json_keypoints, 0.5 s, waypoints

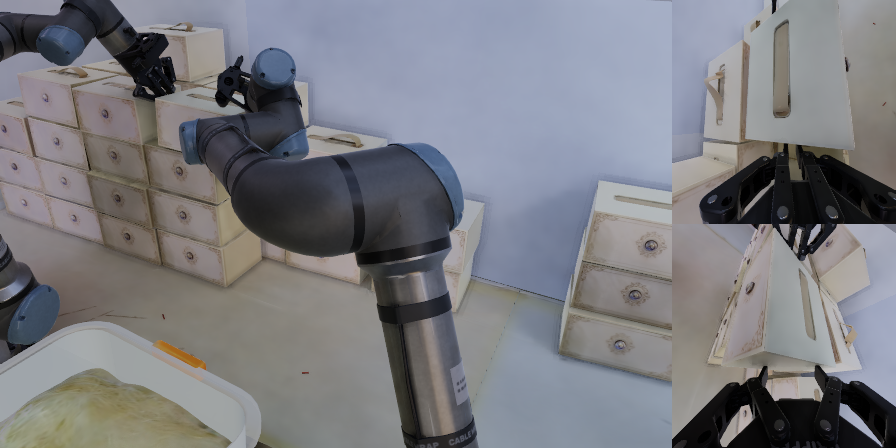R 587 189 418, 49 63 -60, 74 7 67, 75. L 553 427 447, 51 -18 -84, -86 -10 -50, 15. Camera -316 -666 831, 72 51 -47, 58 -82 0
{"right": {"points": [528.1, 113.3, 490.2, 552.0, 185.8, 386.1, 622.0, 192.1, 449.9]}, "left": {"points": [492.6, 447.7, 547.9, 538.1, 424.8, 437.8, 568.6, 428.2, 455.4]}}

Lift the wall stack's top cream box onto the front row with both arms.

{"right": {"points": [525.0, 111.9, 489.9, 548.1, 185.0, 386.0, 618.5, 191.5, 450.0]}, "left": {"points": [487.1, 459.6, 549.7, 532.7, 436.0, 439.9, 562.7, 439.2, 457.1]}}
